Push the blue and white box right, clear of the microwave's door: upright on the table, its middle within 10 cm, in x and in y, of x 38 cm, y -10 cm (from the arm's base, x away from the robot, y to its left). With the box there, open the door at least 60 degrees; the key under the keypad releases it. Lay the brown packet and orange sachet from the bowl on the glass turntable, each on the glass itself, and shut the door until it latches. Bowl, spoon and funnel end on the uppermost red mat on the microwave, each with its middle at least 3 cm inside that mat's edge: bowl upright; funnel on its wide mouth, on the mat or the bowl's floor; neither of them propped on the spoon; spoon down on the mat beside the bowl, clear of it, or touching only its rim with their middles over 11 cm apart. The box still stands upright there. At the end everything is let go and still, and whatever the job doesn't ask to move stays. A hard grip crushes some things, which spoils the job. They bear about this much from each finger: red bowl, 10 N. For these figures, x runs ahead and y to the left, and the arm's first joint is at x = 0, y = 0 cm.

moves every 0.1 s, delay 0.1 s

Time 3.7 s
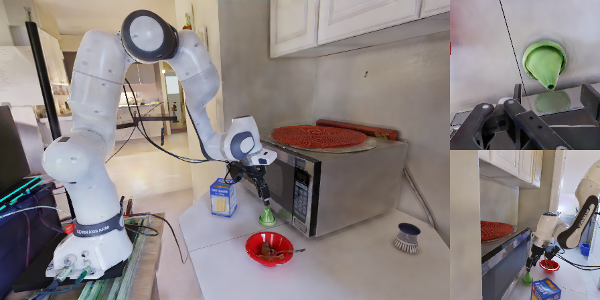C517 R536613449524597503484501599066e452471405

R508522503
R508518503
R507516502
R505514502
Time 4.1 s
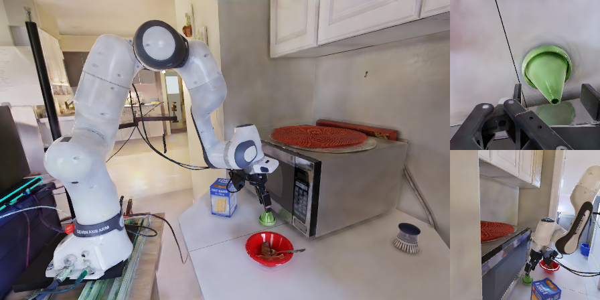C517 R538620450523597503484501599066e457475407

R505512502
R504510502
R504509502
R504509501
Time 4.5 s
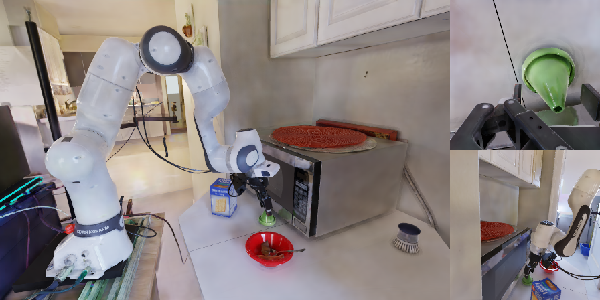C517 R539624450523597503484501599066e460478408

R503507501
R503505501
R502502501
hold
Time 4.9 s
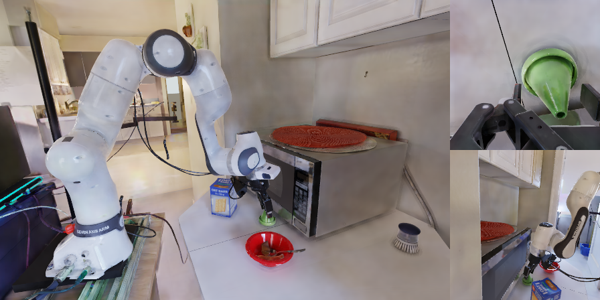C517 R539626450523597503484501599066e461479409

hold
hold
hold
R500500500500500500460
R500500500500500500460
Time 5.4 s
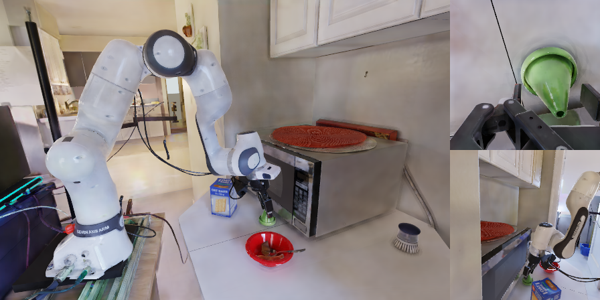C517 R540626450523597503484500599065e462479409

R500500500500500500460
R500500500500500500460
R500500500500500500460
R500500500500500500465
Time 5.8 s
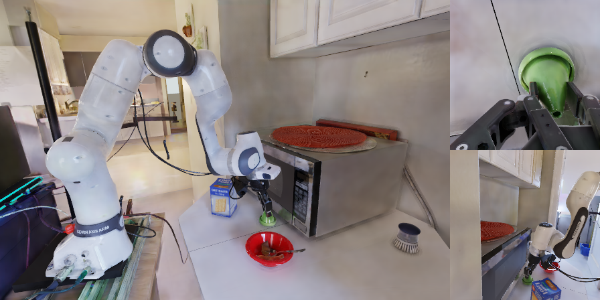C517 R540626450523597503484500599035e462479409

R500500500500500500465
R500500500500500500465
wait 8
R499476500
R498451499
R493428497501498499490
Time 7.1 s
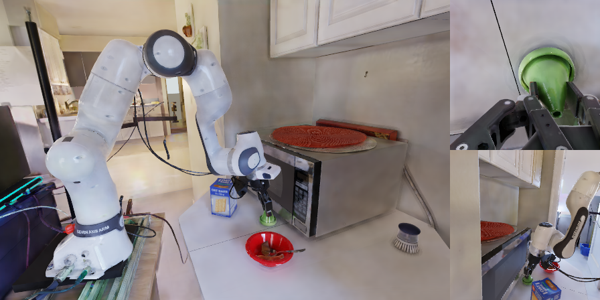C517 R540625451524597504484500599035e460478409

R486412491500495498490
R480431486499495499490
R474430482499493499490
R469431481499492500490
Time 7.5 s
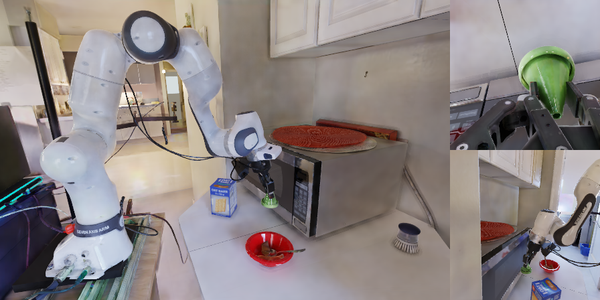C517 R542605453528596507481498598034e450469403

R467425481499491500490
R466418480498490499490
R469439481497492500490
R468439482497492499490
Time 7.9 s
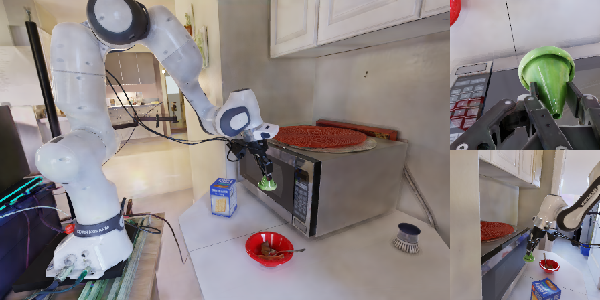C517 R539584451529595511475497597034e434461400

R468438483498492499490
R473430489499490499490
R477422495500489498490
R487421508501487497490
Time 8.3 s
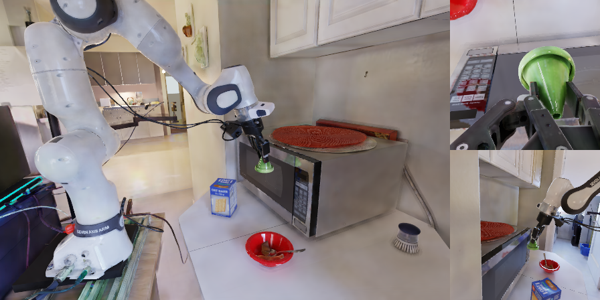C517 R535565449531594512469498595034e417456400

R496423520502486497490
R511435535502485497490
R523448545502484498490
R529467547502486499490
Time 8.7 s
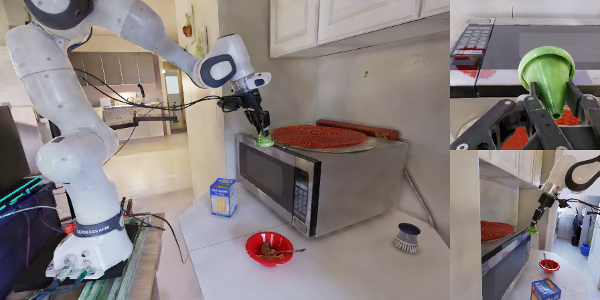C517 R536542454537592517459500591034e407456399

R532483546502487501490
R533494543501489502490
R527500533500491502490
R528501533500491502490
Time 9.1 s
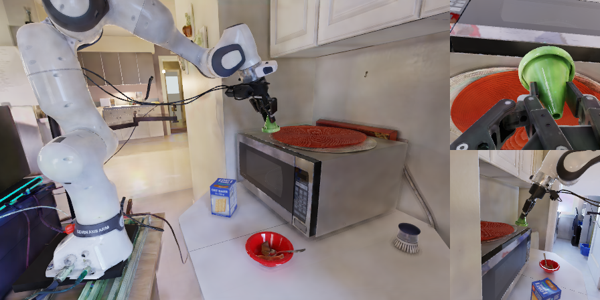C517 R545534467538590523451499587034e415456400

R528501535499491501490
R530500538499491500490
R525501533500493501490
R526501534500494501490
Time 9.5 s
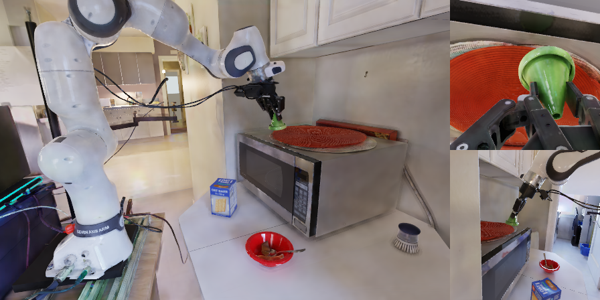C517 R553533476538589525445500584034e426458402

R529501535500494501490
R531500538500494501490
R526500533500495502490
R528501534501495502490
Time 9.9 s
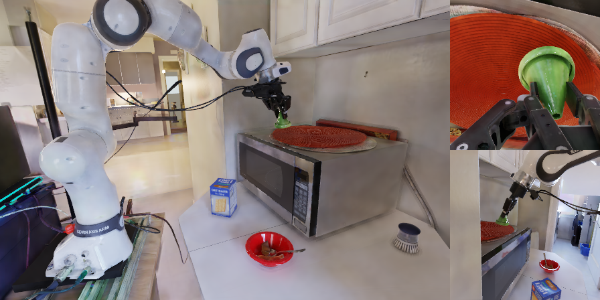C517 R561533485538588527441500581034e436462404

R530500535501494501490
R532499538501494501490
R527499532500495501490
R528500534500495501490
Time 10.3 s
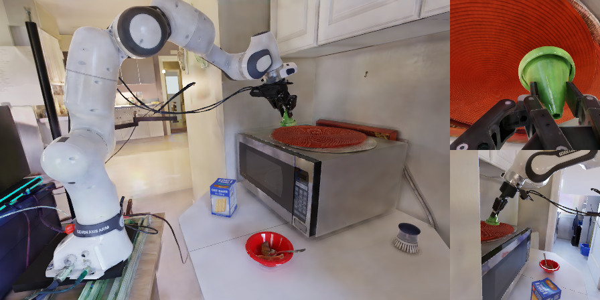C517 R569533495538588530438500578034e446467408

R531499535501494501490
R534498537501494500490
R530499531501495500490
R529506529500495500490
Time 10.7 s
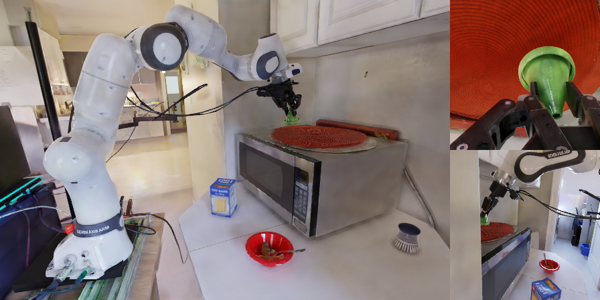C517 R576533504538587532434500576034e455474412

R527511526500495501490
R526512524500495501490
R522510519500496501490
R518511513499496500490
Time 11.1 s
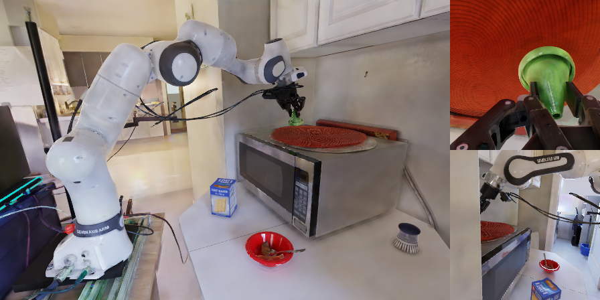C517 R582536512537586534433500574034e462483417

R513511508499497500490
R509511504499497500490
R507509502499497500490
R506507500499497500490
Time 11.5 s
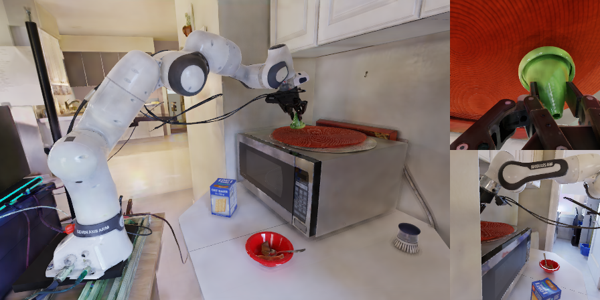C517 R585541515537586534432500574034e466488420

R506506500499497500490
R506506501
R506506501500497500490
R505504501500497500490
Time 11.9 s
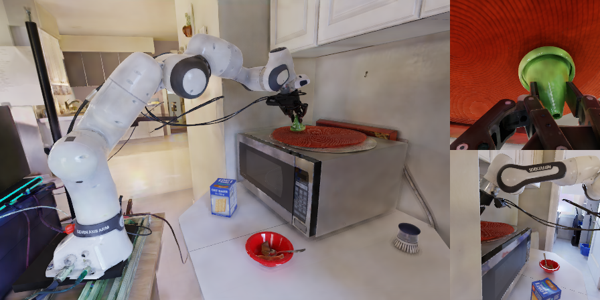C517 R586544516537587534432500574034e467490421

R505501500500497499490
R504498500500497499490
R504497499500497499490
R504496499500497499490
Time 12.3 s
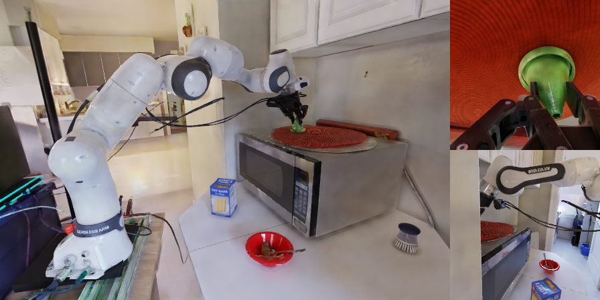C517 R586545516536587534432499574034e467491422

R504497499500497499532
R503498499500498499532
R502499499500498500532
R501500500500499501524
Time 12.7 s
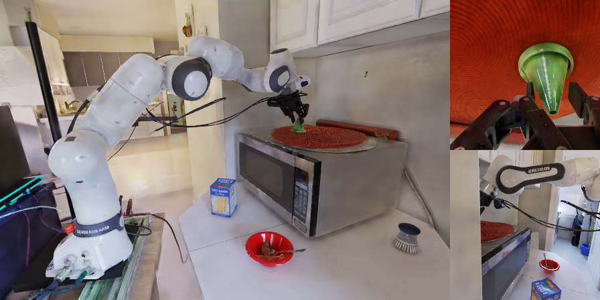C517 R587544516537587534431501572047e468491422

R500500500500499501514
R498501500500500501505
R497501500
R496500500
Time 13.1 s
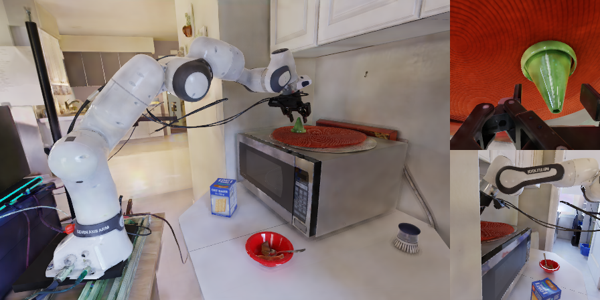C517 R588544516537586534430501572066e468492422

R496500500
R497500500
R497499500
R498499500
R498499500
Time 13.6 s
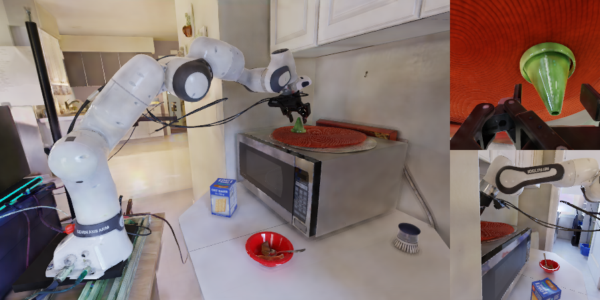C517 R588545516536587534430501572066e468492422

R499499500
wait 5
R493477493
R487455487
R477445473501501502467
R469443460502501503467
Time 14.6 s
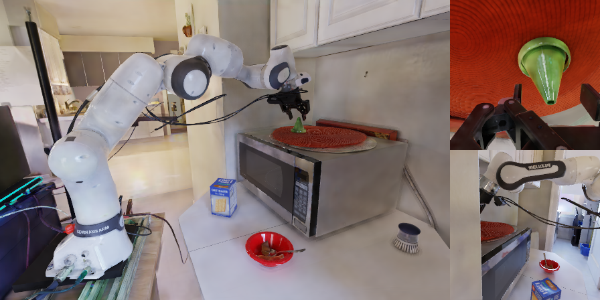C517 R586539515536586535431500572064e466489421

R466468450503502505470
R465494446503502506480
R464515445503503507490
R471521459502502504500
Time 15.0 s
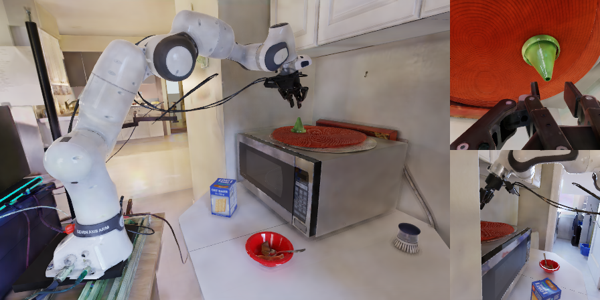C517 R580525504533586538433493574033e459478413

R473522461503502503500
R472521461504502503500
R470520457505503503500
R476516463503502501500
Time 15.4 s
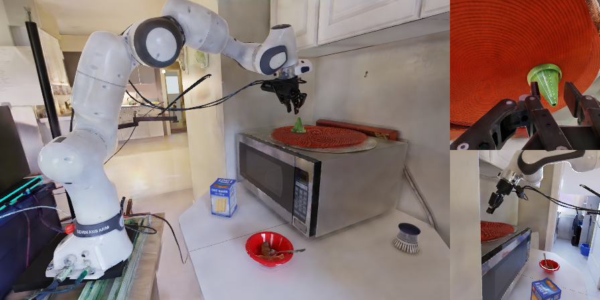C517 R574530494527587542435484575033e453471406

R475515461502503501500
R474516461503503502500
R472517457504503502500
R478514464502503501500
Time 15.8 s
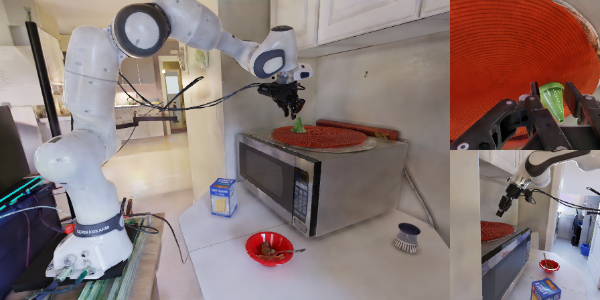C517 R568534484523586545438477575033e446466401

R478515461502503501500
R476516461503504501500
R473518457504504502500
R478516463502503501500
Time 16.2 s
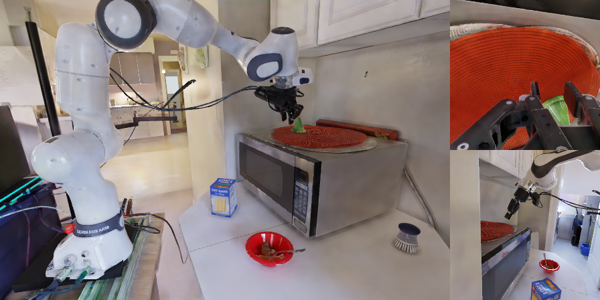C517 R563537474520585549442470576033e440463399

R477516461501503501500
R475516460501503502500
R471518456502504503500
R475515462501503503500
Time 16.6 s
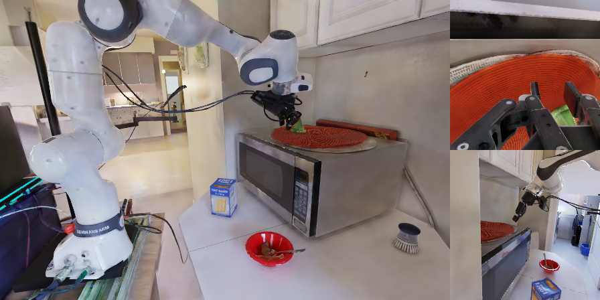C517 R558541465519583552445465576033e434460397

R475516460501503503500
R474517459502503504500
R472519455503503504500
R477517462502503503500
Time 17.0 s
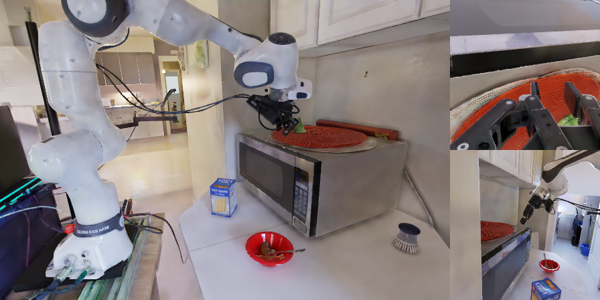C517 R553544455516582555449459576033e429459396

R477518461502503503500
R476519461502503504500
R474522457503503505500
R478519463502503504500
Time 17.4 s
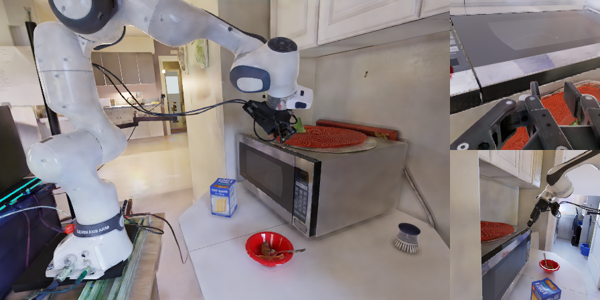C517 R548548445514580559454453575033e426458395

R479521462502503504500
R478522462502503504500
R477525459503504505500
R480521466502503504500
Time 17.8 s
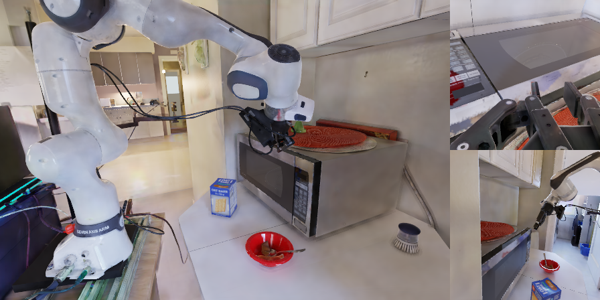C517 R543553435511578562459447574033e425457394

R481523464503503504500
R481524464503503504500
R481528460504504505500
R485525467502503504500
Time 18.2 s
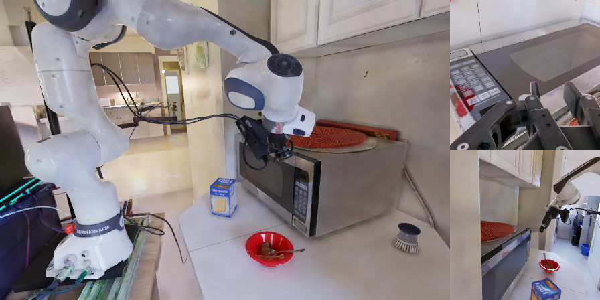C517 R539558425510575565464442573033e425457392

R486528466503503505500
R488531466503503505500
R487535463504503506500
R490531469503502505500
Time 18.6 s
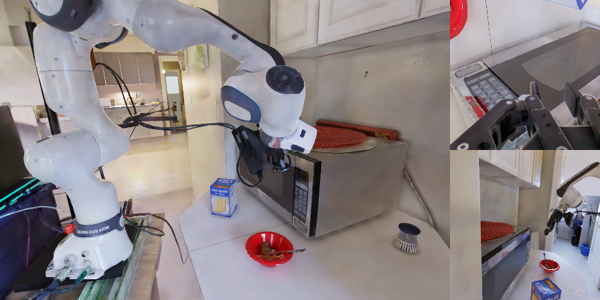C517 R536563415509573568469437572033e426458389

R491533468504502505500
R491534468504502506500
R492537464505503506500
R494531470503502505500
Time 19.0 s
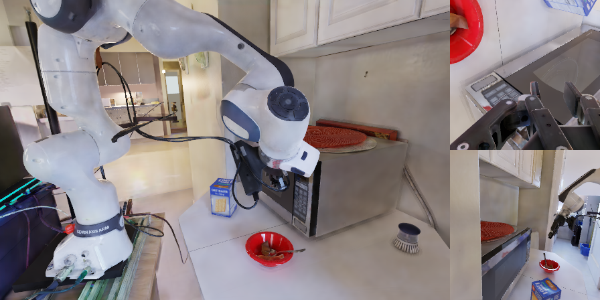C517 R533571406507570571475432569033e431459385

R496533469504502505500
R498535468504501506500
R498538465504502506500
R499533470503501505500
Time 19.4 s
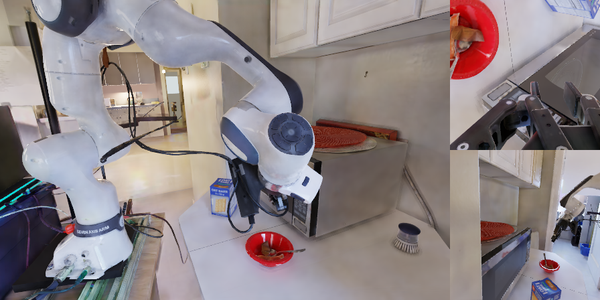C517 R531578398507567574480428567033e436462380

R498536468503500506500
R498537467504500507500
R497541463504500507500
R497536469503500506500
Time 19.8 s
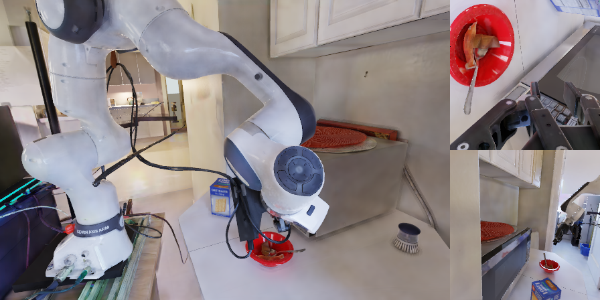C517 R531586390506563577486424563033e443466374

R496538467503500506500
R496539467503499507500
R495540465503499507500
R496535470503499506500
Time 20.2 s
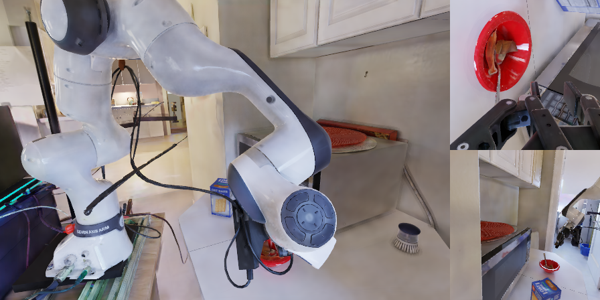C517 R531594381506560580492420560033e449472368

R495534472503499506500
R495531475502499506500
R495528478501498505500
R495525480501498505500
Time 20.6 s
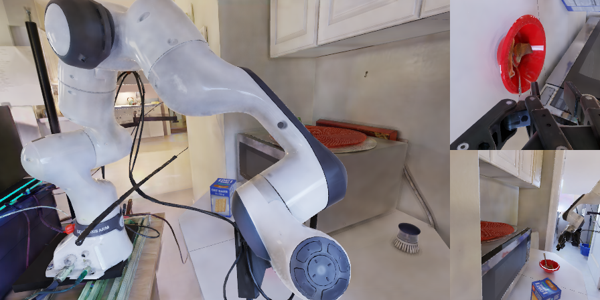C517 R531601374505556582496418557033e454478362

R495522483501498504500
R495520485500498504500
R494519487500498504500
R493518488500498504500
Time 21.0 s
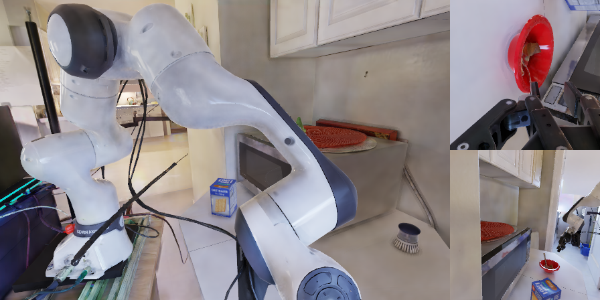C517 R531605370505555583498417555033e456482358

R493518488500498504500
R493518488500498504500
R493516489500498504500
R493514492499498504500
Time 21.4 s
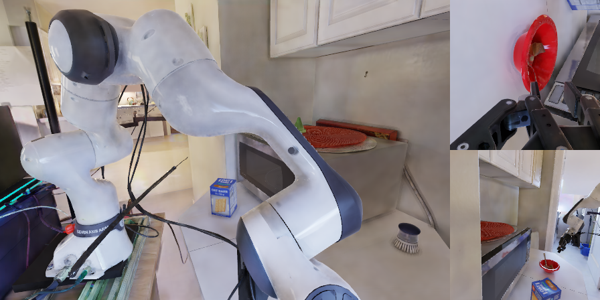C517 R531607368505554584499416554033e458484357

R493512494499498503500
R493510495499498503500
R493509495499498503500
R493509495499498503500
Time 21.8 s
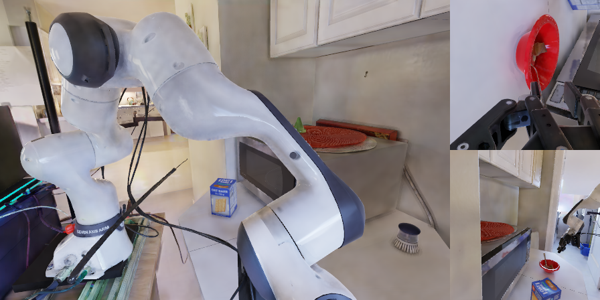C517 R531608367504554584500416554033e458485356

R494508496499498503500
R497506498
R499503500
hold
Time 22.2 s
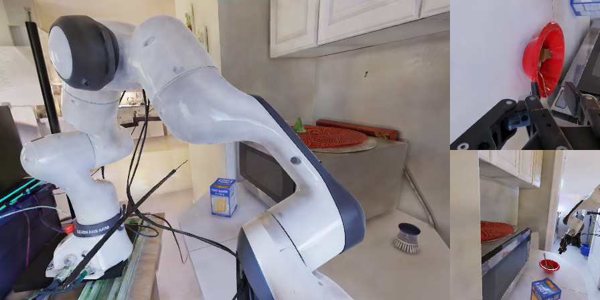C517 R529610366502555584500416555033e459486355

hold
hold
hold
hold
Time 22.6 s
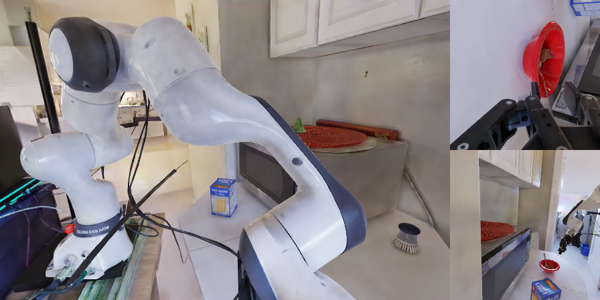C517 R530610366501554584501416554033e459487355

hold
R500509512
R502519523
R502528534
R502528529
R503530532
R504528530498503499500
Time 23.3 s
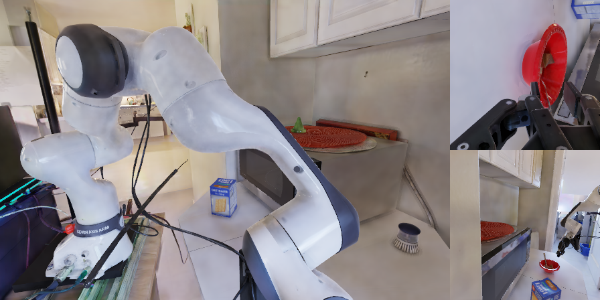C517 R530615374499553585501415553033e461489355

R504526529498503498500
R503524528498503498500
R502521524498502497500
R502519520498502497500
